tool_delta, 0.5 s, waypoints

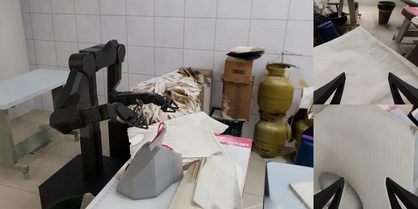R -69 660 1468, 74 66 13, 42 -31 -86, 70. L 130 754 1968, 87 38 -31, -33 -3 -94, 71. Camera 769, 0 34 94, 100 0 0

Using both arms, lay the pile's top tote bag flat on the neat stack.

R464529477530485464488 L500500500500500500487
